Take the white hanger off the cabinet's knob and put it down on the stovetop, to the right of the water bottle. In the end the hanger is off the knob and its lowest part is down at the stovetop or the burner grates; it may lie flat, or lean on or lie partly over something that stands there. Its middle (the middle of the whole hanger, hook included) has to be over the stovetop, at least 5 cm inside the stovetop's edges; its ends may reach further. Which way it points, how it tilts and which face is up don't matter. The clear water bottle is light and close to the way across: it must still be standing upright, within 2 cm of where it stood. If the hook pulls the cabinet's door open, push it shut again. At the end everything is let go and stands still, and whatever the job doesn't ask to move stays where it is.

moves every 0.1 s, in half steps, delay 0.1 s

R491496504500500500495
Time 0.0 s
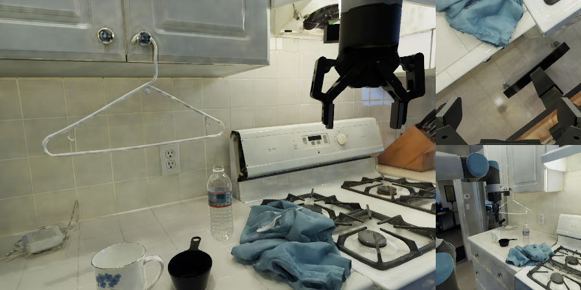C509 R555511353498600502599502486085

R480492509500500500495
R453482522503500501489
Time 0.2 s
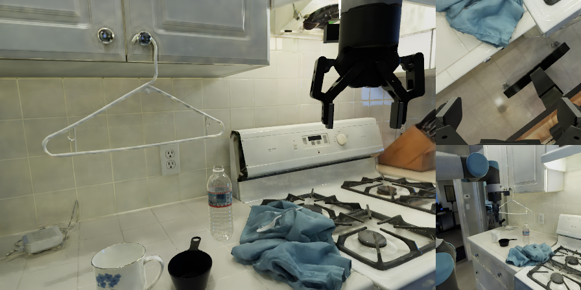C509 R555510353498600502599502486085

R429472532504498500489
R395458549510496504489
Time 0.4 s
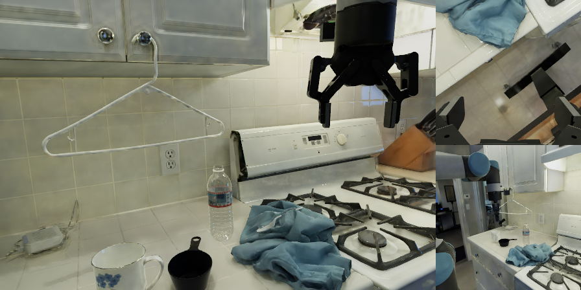C509 R553510354498600502599502486080

R366448564517494504489
R340438575528490510490
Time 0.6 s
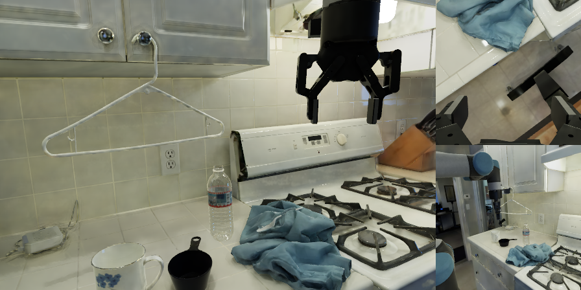C509 R547507357498600504599503486074

R324432582540486511490
R315430586555480518490
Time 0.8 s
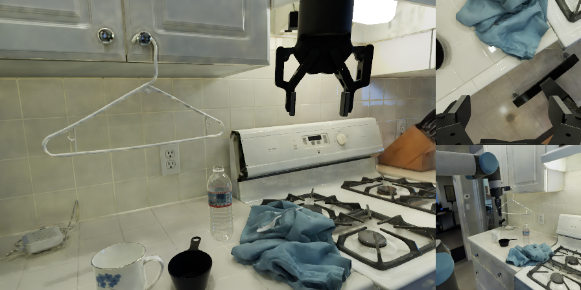C509 R538504361496600509599505488070

R313428586568476521491
R318428584583472526492
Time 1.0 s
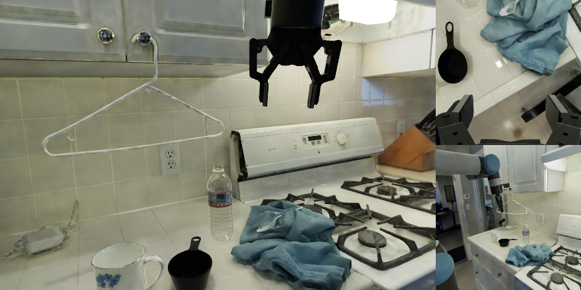C509 R527499366492598519599509493065

R326428581593468530493
R340434573601466533494
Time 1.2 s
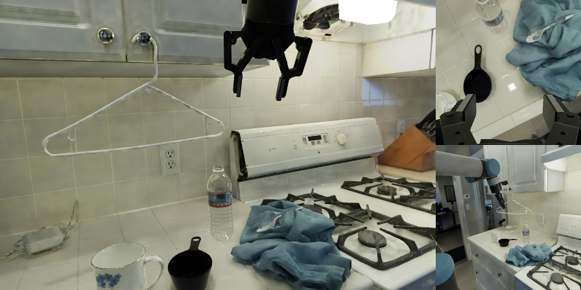C509 R516495372486593534599515500060

R352438565606464533495
R368444556610462534494
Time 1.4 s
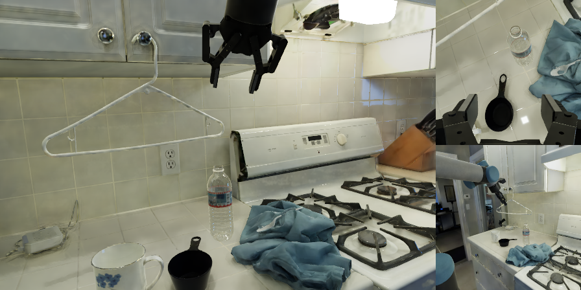C509 R506490377477583552597520511057

R380450549610462534495
R393454544610462534500
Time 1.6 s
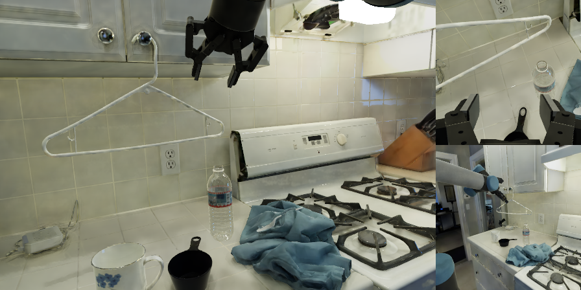C509 R498487382467567566594523523055

R401458538612462533500
R414464532604466530500
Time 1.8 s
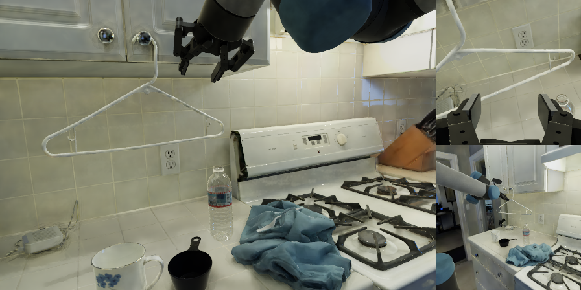C509 R491483385458550576591523535052

R426470525597468528500
R442478518578474521500
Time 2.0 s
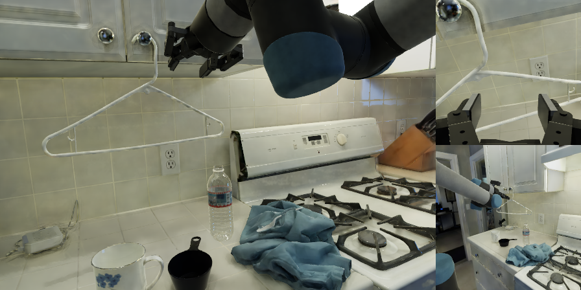C509 R486481387450531581586521546052

R459486511560480518500
R476496506537488510500
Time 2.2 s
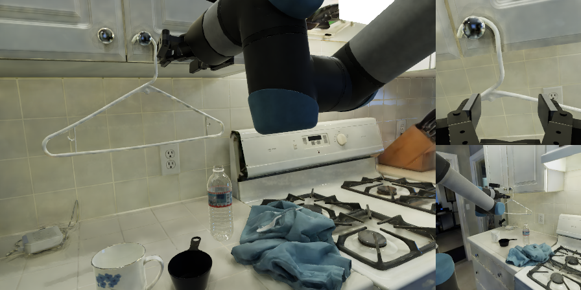C509 R482478389444512582582516554052

R486502504522494506500
R494506501510498502500
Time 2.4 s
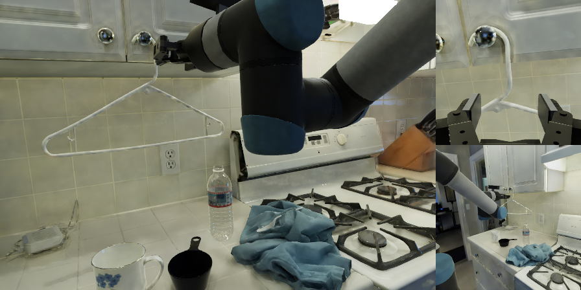C509 R480478389441503581580513558052

R496506502
R498506501
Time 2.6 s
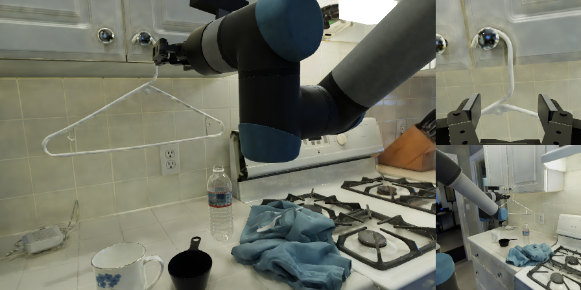C509 R479478389440500580580512559052

R498504501
R498504501
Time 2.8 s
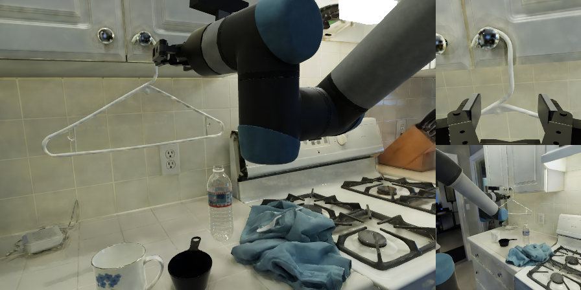C509 R479478389440500580580512559052

hold
hold
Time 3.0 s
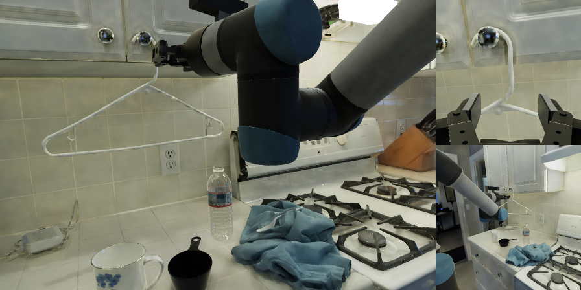C509 R479478389441500580580512559052

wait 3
R495500509500500500495
R488500518500500500495
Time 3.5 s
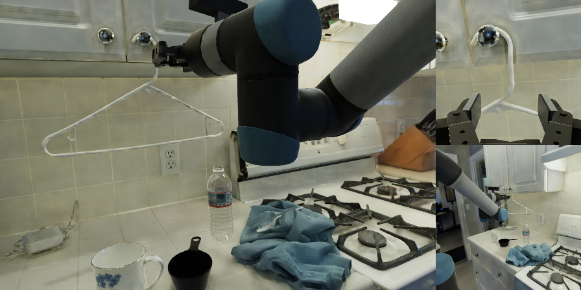C509 R479478389441500580580512559052

R472502542500500500490
R457502566500500500490
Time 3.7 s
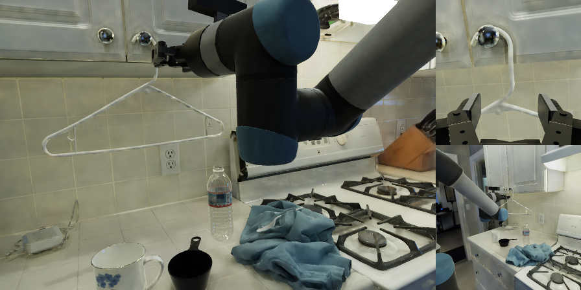C509 R478478390441500580580512559050

R445504584500500500494
R438504594500500500494
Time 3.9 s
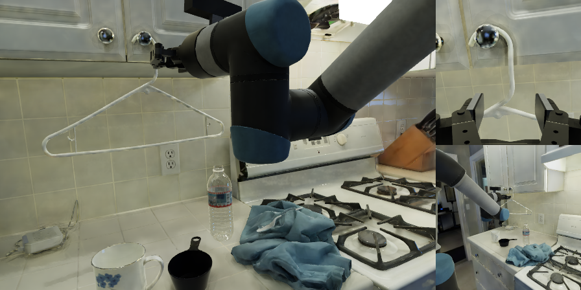C509 R476479393440500580580512559045

R440504589
R446502582
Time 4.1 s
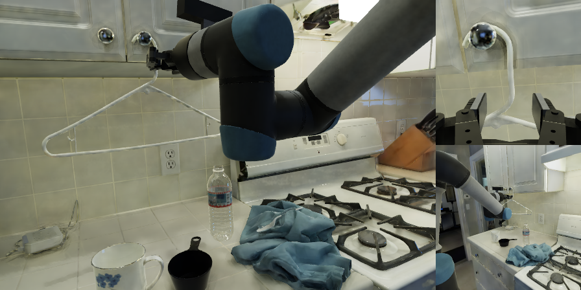C509 R472479399440500580580512559042

R458502564
R468502548
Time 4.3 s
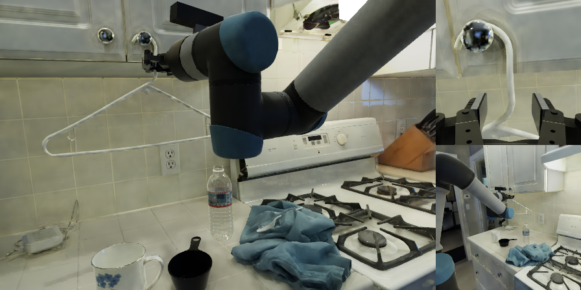C509 R469479404440500580580512559041

R480502530500500500492
R489502520500500500492
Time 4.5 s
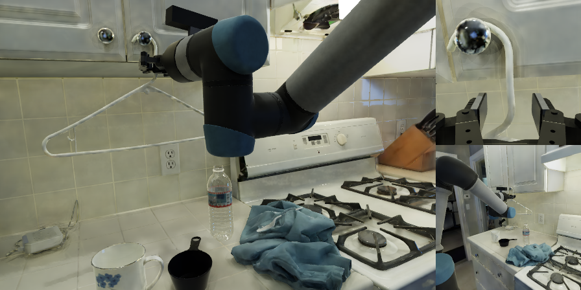C509 R467479407440500580580512559041

R496502510500500500460
R499500507500500500460
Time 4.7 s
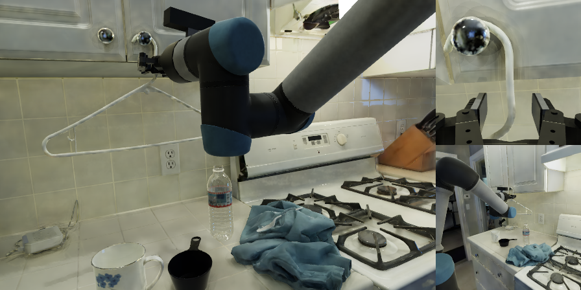C509 R466479408440500580580512559038

R500500504500500500466
R502500504500500500467
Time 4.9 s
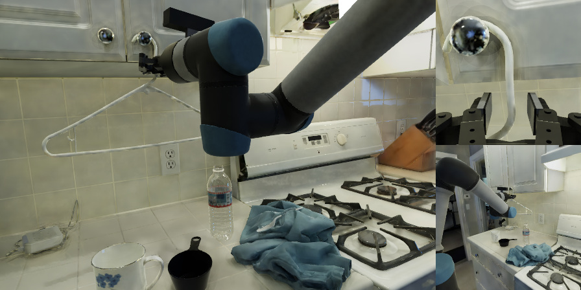C509 R466479408440500580580512559027

R501500502500500500479
R501502502500500500493
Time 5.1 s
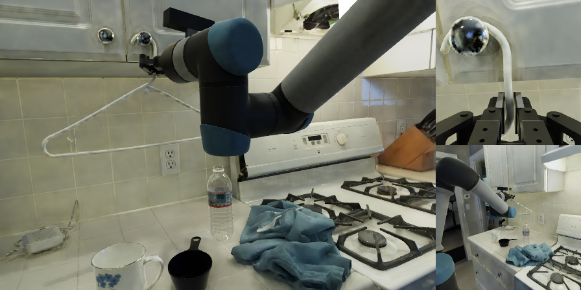C509 R466479409440500580580512559008

R501500502500500500492
R500500500500500500492
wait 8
R503500497496500495492
R506500493490500491492
R511498485478500483492
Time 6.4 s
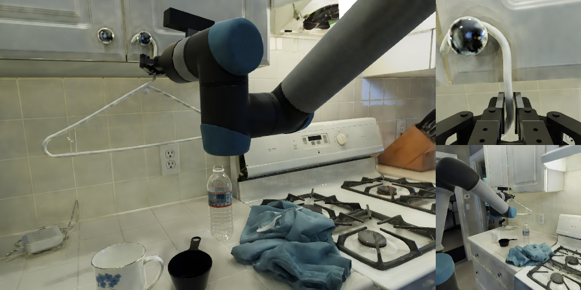C509 R466479409440501580580512559008

R518496477467500475492
R521488472461500471493
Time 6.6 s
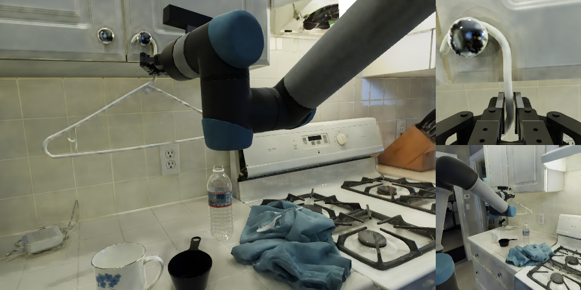C509 R466479408440505580580511559008

R524480470459500470493
R522470471466500476493
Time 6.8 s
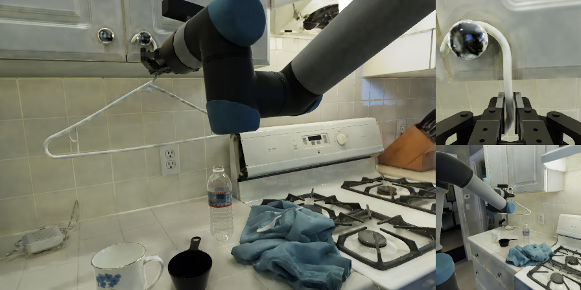C509 R467479407441515579581511558008

R521460474472500479493
R522456471478500485493
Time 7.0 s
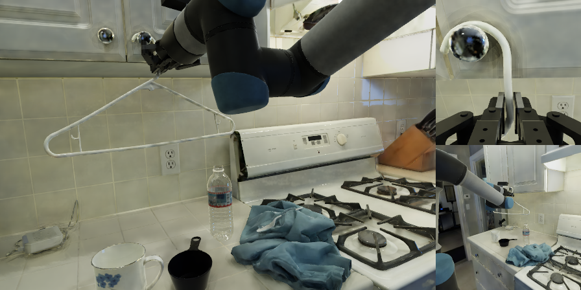C509 R468478405442525578582511557008

R525454467484500487493
R536460456487500490493
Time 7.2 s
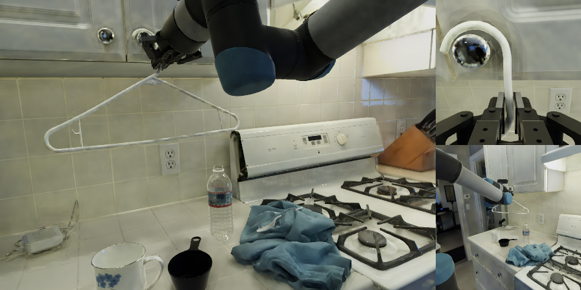C509 R469476404444532576582511556008

R545466448487500490493
R558476438487500490493
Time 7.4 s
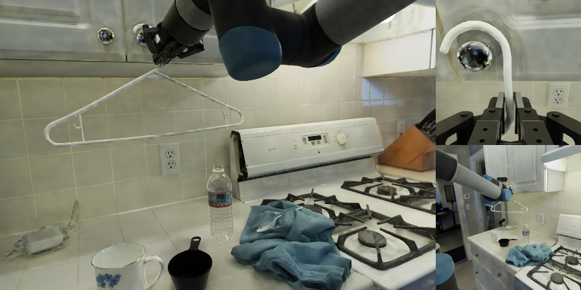C509 R471473402444535575582510556008

R571486431485500489493
R568494436485498491493
